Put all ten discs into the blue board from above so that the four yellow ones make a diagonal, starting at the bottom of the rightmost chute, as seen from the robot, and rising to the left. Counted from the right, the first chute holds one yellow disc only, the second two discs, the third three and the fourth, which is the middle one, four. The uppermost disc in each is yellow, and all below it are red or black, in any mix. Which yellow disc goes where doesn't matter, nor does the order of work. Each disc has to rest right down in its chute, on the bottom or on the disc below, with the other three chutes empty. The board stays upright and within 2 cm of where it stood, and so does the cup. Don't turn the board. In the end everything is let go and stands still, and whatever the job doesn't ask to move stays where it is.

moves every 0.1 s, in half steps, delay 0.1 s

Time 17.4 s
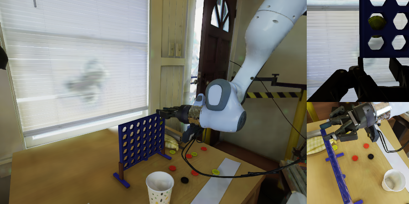C514 R506558425429513569430500428046e618451365

R504476499
R518462487495502494500
R531452475489504488500
R548468454480508477500
R560486440476508468500
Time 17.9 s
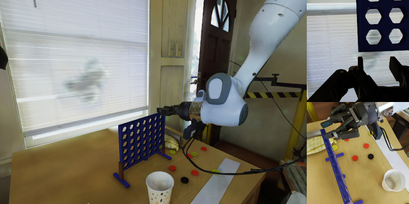C514 R508555423430519569429496429046e622449363

R561520437477506460500
R556548441477504455500
R544572452475502454500
R535588459474500452500
R525594469471500451500
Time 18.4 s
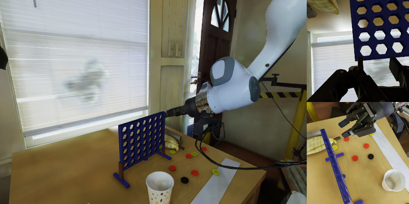C514 R516560411440548564424492435046e630446357

R516600478469498451500
R508604481467496452500
R505610484467494452500
R504616485465494453500
R505618484465492453500
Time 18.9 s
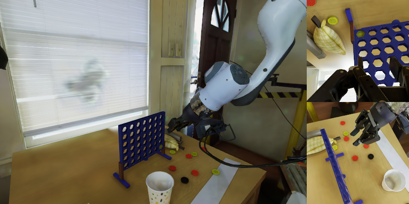C514 R520575403458576550419494441046e625448362

R506622488464490455500
R507622492462490456500e437550579
R507624502459488455500e439560593
R505626506458488457500
R506626515458488457500
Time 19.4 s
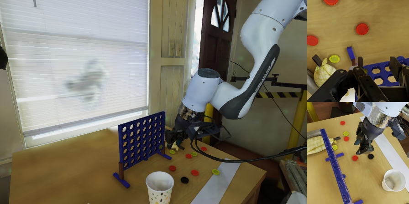C514 R521592400477593527416495446046e616454372

R505622514459486458500
R503602508466486468500
R504590502473484473500
R508580497479484478500
R510570493482484479500
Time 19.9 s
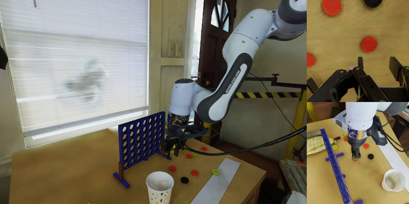C514 R520607405492599507415497448046e610465387

R513560490486484481500
R513552490490484483500
R514546489492484486500
R519544488495484486500
R522544489496482488500
